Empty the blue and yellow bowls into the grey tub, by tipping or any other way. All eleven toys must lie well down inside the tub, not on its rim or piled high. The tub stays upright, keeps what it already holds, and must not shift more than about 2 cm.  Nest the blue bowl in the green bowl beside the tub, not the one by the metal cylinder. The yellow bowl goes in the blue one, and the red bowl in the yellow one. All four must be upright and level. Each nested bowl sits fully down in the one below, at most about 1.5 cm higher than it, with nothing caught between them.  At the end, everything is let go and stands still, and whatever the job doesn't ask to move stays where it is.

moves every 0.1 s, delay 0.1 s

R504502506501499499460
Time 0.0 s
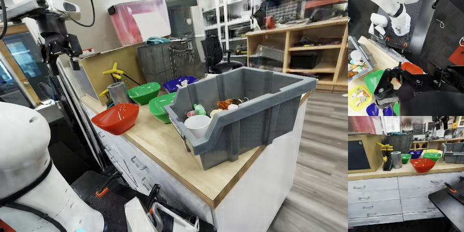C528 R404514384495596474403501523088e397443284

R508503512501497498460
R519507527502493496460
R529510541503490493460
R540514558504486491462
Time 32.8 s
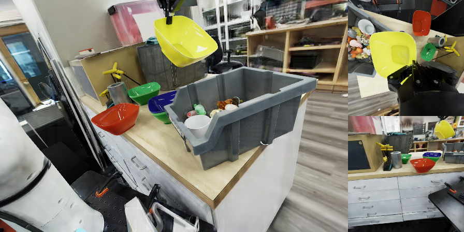C528 R491496418476595520430469564003e423442320

R449542515484472468498
R464551503490467470498
R476558494493463471498
R487563486496459473498
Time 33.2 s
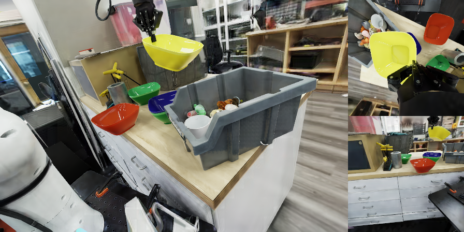C528 R475509426503600499411503545003e416441320

R492565481497456474498
R496560479498457477498
R496554479498459479498
R497539483499467483498
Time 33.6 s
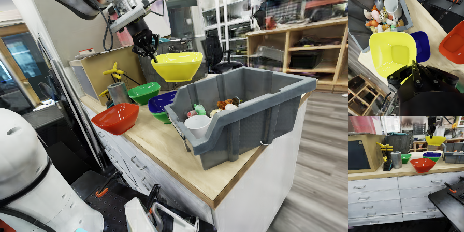C528 R473531423528596500404528505003e411440315

R497526487499473487498
R496511491500481491498
R497501495501487494498
R497495498501490496498
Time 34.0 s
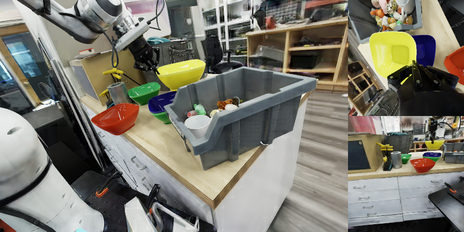C528 R473539420535594503407535490003e409439312

R498494499501492496498
R498495500501492496498
R498496500501492497498
R497497499501494498498
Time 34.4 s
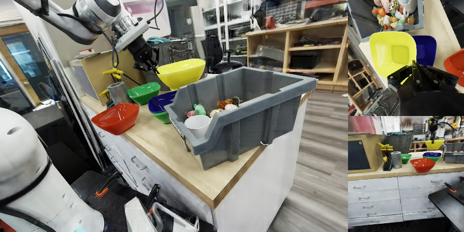C528 R473538420537593505408537487003e409439311

R497497499501496498498
R499498499
hold
hold
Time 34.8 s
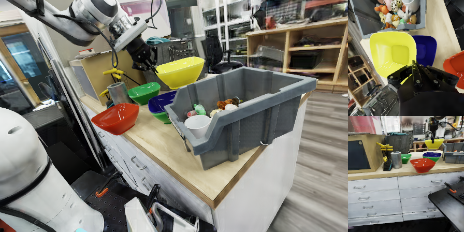C528 R472537419539592507410539483003e407439309

hold
R501501502
R501501502
R501501502
R501501502
R501501502
R500501502
R500501502
R494504501
R488508500
R474518497500501501498
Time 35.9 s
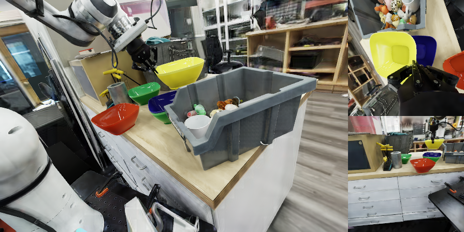C528 R472538419538592507410539482003e407439309

R463527493
R458541491
R458549490
R470554491
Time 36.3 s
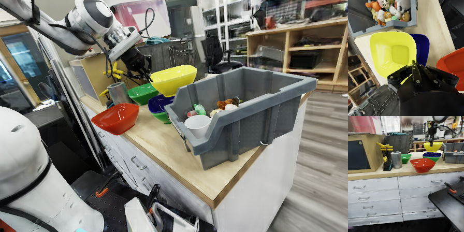C528 R461547419537592507409538482003e407439310

R482555492
R493547495
R499539497
R502525498
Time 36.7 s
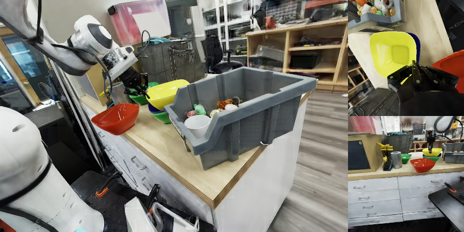C528 R455561417537592507409538481003e408439314

R502515499
R502507499
R502502499
R502499498
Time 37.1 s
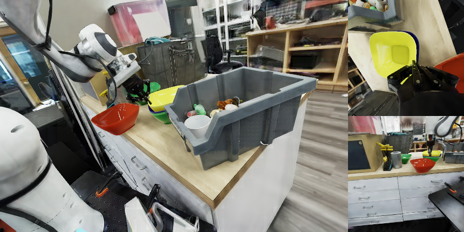C528 R455567417537593507409538481003e411440318

R502499498
R502498498500502500530
R502498498500502500530
R502498498500501500527
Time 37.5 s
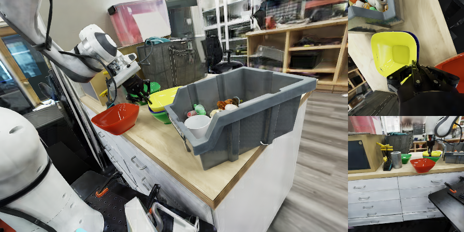C528 R456566417537593507409538482011e411440318

R499500498500501500517
R496498497499500501508
R493496497
R490488496
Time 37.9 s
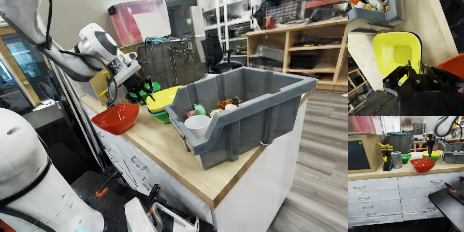C528 R457566417538592508409538483033e410440318

R486480494
R477473494499503501500
R470467494498505501500
R456468499498513501500
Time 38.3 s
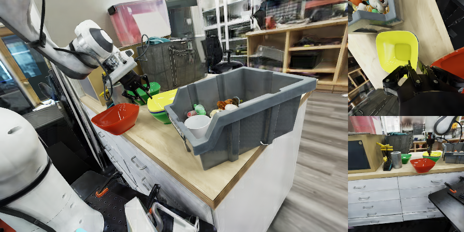C528 R452560418538592508409539485033e407439315

R446471505498521501500
R432480515498529501500
R422488522498535502500
R417499528498538503500
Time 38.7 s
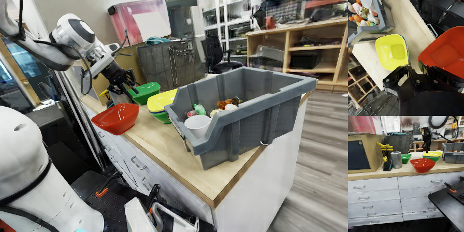C528 R438553419540592501409540504033e404439313

R414508532498539504500
R415518534497537505500
R416524534496535505500
R424528532495530505500
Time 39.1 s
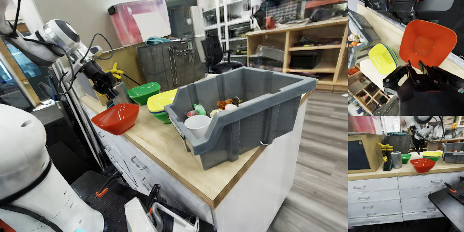C528 R414553427538592490416539538033e405442326

R430530529495526504500
R446526522494520504500
R460520515494515503500
R476512509495509502500
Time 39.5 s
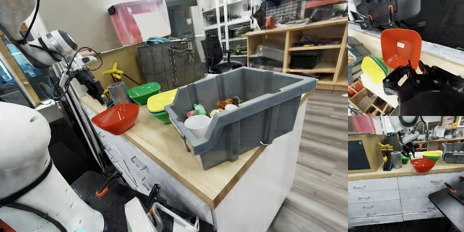C528 R395560435532593481426537556033e408447343

R487505504495505502500
R493501500496503501500
R495499497496502501500
R495499496496502501500
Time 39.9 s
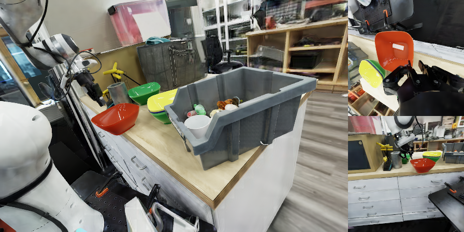C528 R392563438530593479429537560033e409450348

R495500495496501501500
R495501496496501501500
R496502498497501501500
R498502500
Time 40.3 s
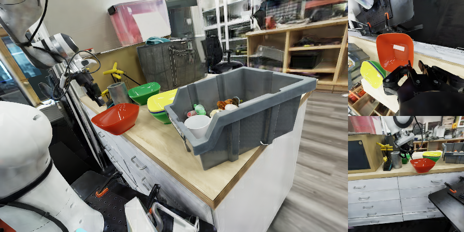C528 R391562437530592476430538560033e408451349

R500501501
hold
hold
hold
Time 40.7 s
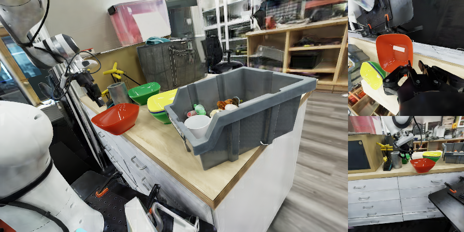C528 R390563437529592475430539560033e408451350

hold
hold
hold
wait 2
R502503498
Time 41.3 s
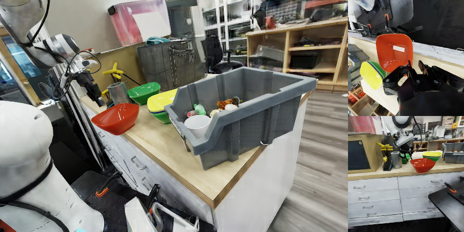C528 R390563437529592475430539560033e408451350

R503506496
R506515494
R509523491
R510529491
R509531493
R507526496
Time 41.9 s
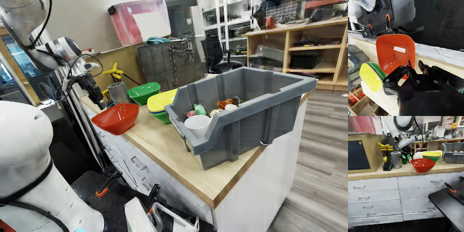C528 R392567434529592473430540559033e408451350

R506520499503500500500
R505513501504499500500
R504509503504499500500
R503507503504499499500
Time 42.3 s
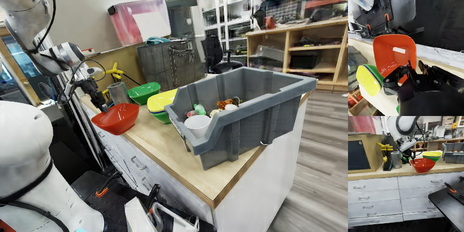C528 R393572432528592472430540559033e409452351

R504505503504499499500
R504506503504500499468
R504506503504500499468
R505505502503500499471
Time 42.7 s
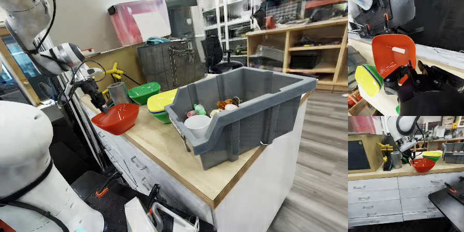C528 R393572433528592473429539559024e409452351

R504503501502500499481
R502500500501500499492
R501499500
R501495499
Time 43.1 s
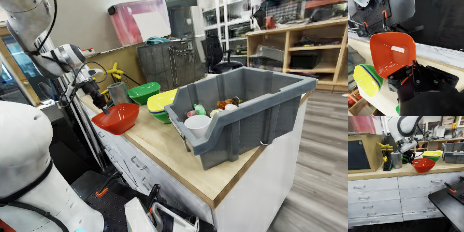C528 R394574433529592475429538560003e409452351

R501490499
R504475498
R507460497
R514442494499498500498
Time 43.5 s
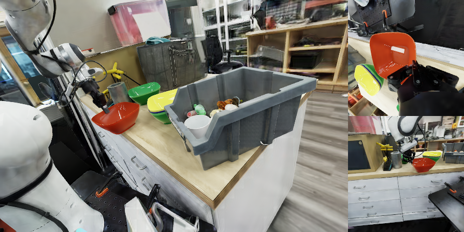C528 R395571434529593477430537561003e409450348

R520428489498496500498
R529426484497489501498
R535430481497482502498
R546445475496474503498
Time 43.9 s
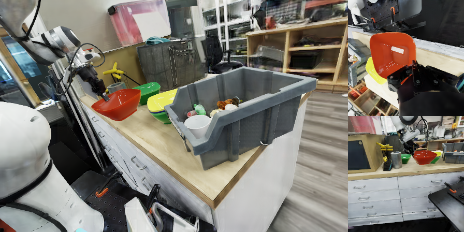C528 R402554434533592480427538557003e408446339

R555458470495468502498
R564473467496465502498
R569483468497464503498
R574492468498464503498
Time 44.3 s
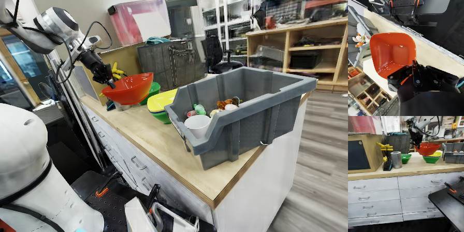C528 R420542429538592488414540532003e406441323

R577496468499465502498
R572498471499468502498
R566499474500470501498
R549497482500476500498
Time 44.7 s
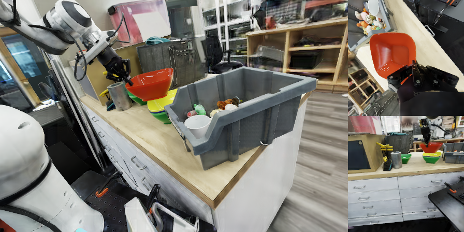C528 R444542420538593499407538502003e404439310

R535496488500481499498
R518495495500488499498
R507494500500492499498
R502493503500495500498
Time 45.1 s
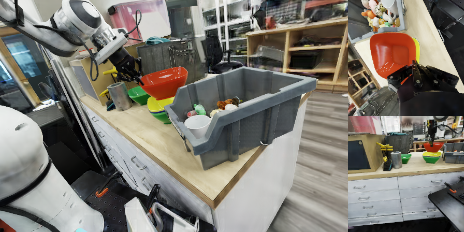C528 R455543415538593505408538488003e403439304

R501493504500496500498
R502493505500497500498
R502493505
R502494504
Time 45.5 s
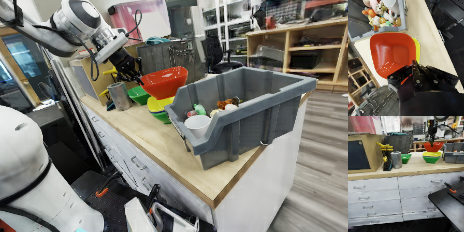C528 R455543415538592506409538485003e403439303

R501495504
R500496503
R499498503
R498500502
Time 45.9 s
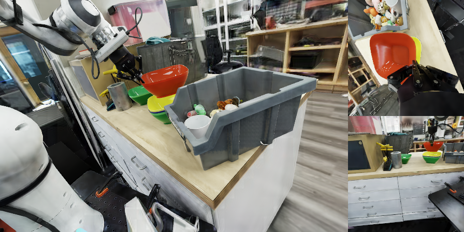C528 R456541416538592507409539484003e403439303

R498501501
R498502500
R499502500
R499502500
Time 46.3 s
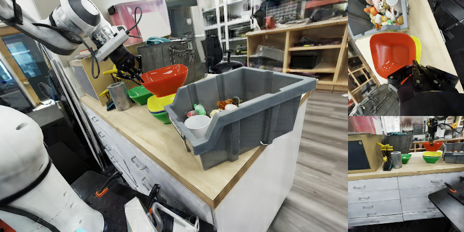C528 R455541416538592507409539484003e403439303

R499502499
hold
hold
hold
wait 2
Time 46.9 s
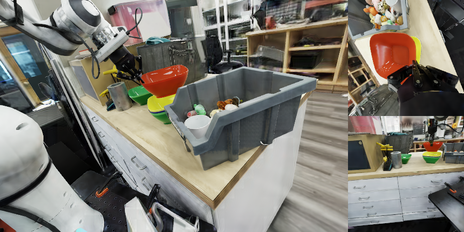C528 R455542416538592507409538484003e403439303

hold
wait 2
R500506500
R500511500
R501525499
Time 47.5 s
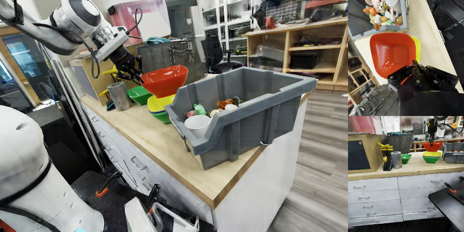C528 R455542416537593506409538484003e404439304

R502537499501500501498
R502548500
R504554500
R506548501
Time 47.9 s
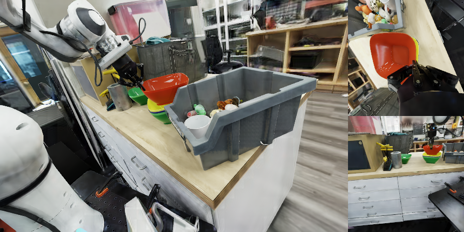C528 R454551415535593505408535484003e406439308

R506540501502498498498
R505527502502498498498
R504517502503498498498
R504508502503499498498
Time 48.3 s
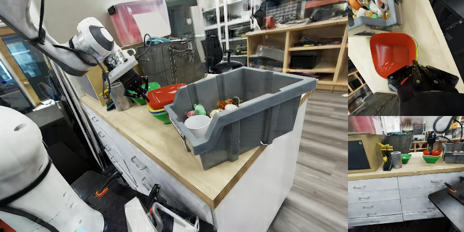C528 R455563415535594504408535484003e409439315

R504503501503499498498
R503501501503498498498
R503500501503498498498
R503500501503498498530
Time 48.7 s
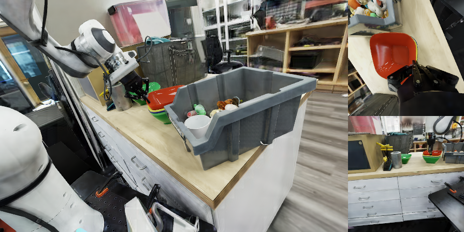C528 R455564415535594503408535484003e410440316

R503500501503498498530
R503500499502499498527
R501501497501499499517
R498497497501500499508
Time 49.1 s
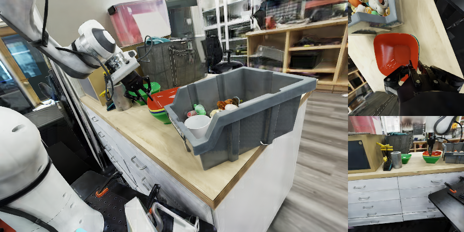C528 R456564416536593506408536484029e410440316

R496493497
R493483497
R491474496
R488460494
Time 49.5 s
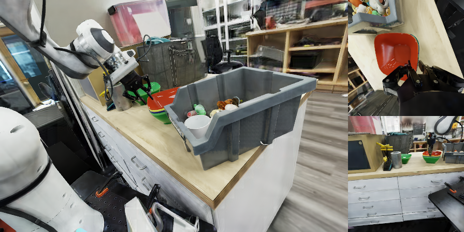C528 R455561417537592508409538484033e408439313

R485449491
R483442491
R484439493497499502500
R486450494497499503500
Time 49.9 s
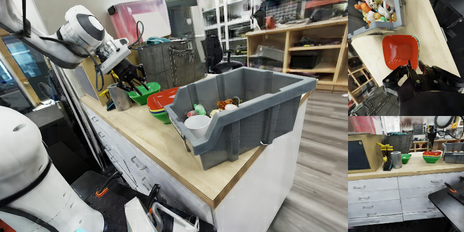C528 R454549416539592508409540486033e404439306

R487463495497499503500
R489480496497499504500
R490492497496499504500
R490498497496499505500
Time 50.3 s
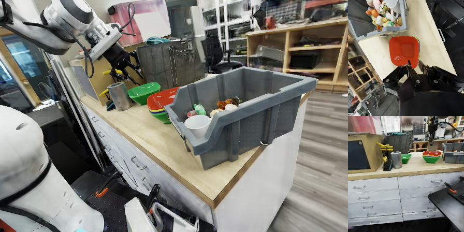C528 R452538415540591509410541486033e401440299

R491500498496499505500
R491499499496499505500
R491499499496499505500
R493499500497499504500
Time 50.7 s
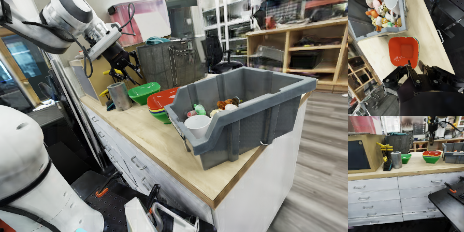C528 R452538414539592508409540485033e401440299

R496499501498499502500
R498501501
R500502501
R500502501
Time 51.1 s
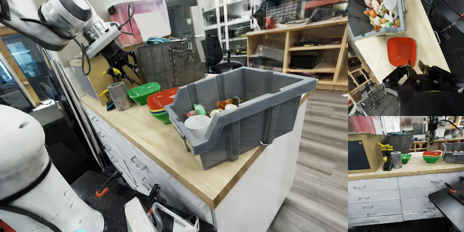C528 R450537414537593506409537484033e401440299

hold
hold
hold
hold
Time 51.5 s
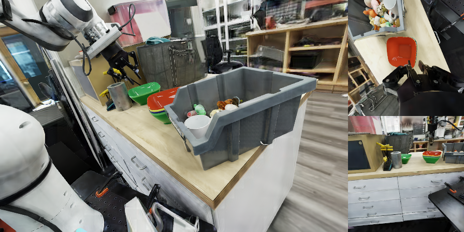C528 R450538414537593506409537483033e402440300

hold
hold
hold
hold
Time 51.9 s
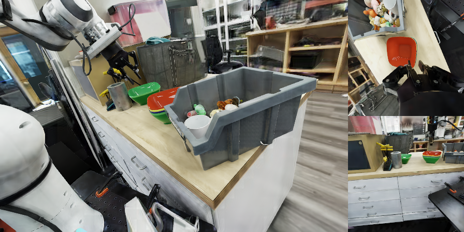C528 R450538415537593506409537484033e402440300

hold
hold
hold
hold
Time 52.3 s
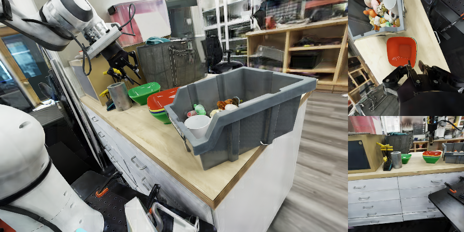C528 R450538415537593506409537484033e402440300

hold
hold
hold
